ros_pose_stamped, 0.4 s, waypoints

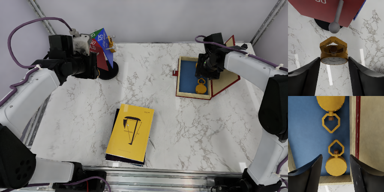R 467 -211 62, 49 -9 -87, -17 -98 0, 51. L 407 295 167, 69 -10 -71, -14 -99 0, 52. Camera -3 24 704, 48 7 -87, 5 -100 -5
right_pose: {position: {x: 0.4672, y: -0.2112, z: 0.0618}, orientation: {x: 0.963, y: -0.084, z: 0.256, w: 0.022}}
right_gripper: {position: 0.0509}
left_pose: {position: {x: 0.4074, y: 0.2947, z: 0.1665}, orientation: {x: 0.924, y: -0.063, z: 0.377, w: 0.027}}
left_gripper: {position: 0.0517}

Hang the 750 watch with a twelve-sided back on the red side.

right_pose: {position: {x: 0.4670, y: -0.2114, z: 0.0617}, orientation: {x: 0.963, y: -0.084, z: 0.256, w: 0.023}}
right_gripper: {position: 0.0496}
left_pose: {position: {x: 0.4142, y: 0.2924, z: 0.1739}, orientation: {x: 0.922, y: -0.053, z: 0.383, w: 0.023}}
left_gripper: {position: 0.0384}
